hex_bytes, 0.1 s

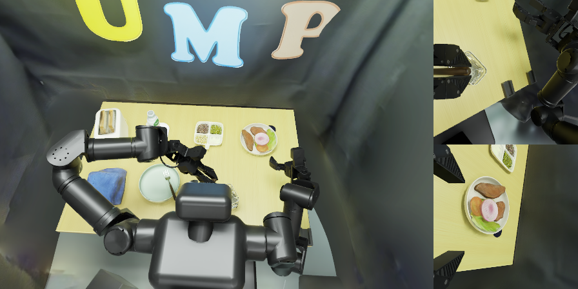R 335 1122 650, -17 57 81, 98 0 20, 108. L -1 1021 465, 65 74 -17, -31 6 -95, 15. Camera 1266, 1 85 53, 100 -1 0

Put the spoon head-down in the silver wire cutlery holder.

8008008008008008000008977C783A83F869786FFF
